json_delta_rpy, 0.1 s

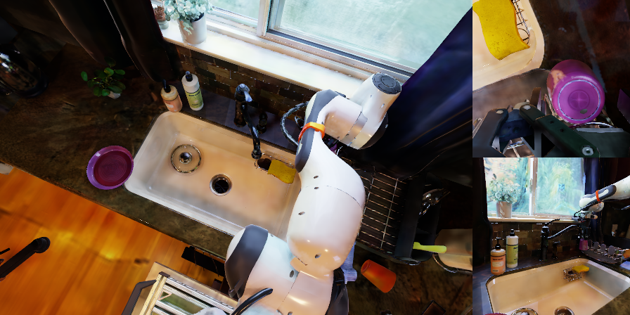R 747 -129 137, 0 0 -100, 93 -37 0, 82. Camera 306 55 912, 31 13 -94, 41 -91 1

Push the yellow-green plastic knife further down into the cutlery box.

{"arm": {"position": {"x": -0.8, "y": -0.2, "z": 17.4}}}
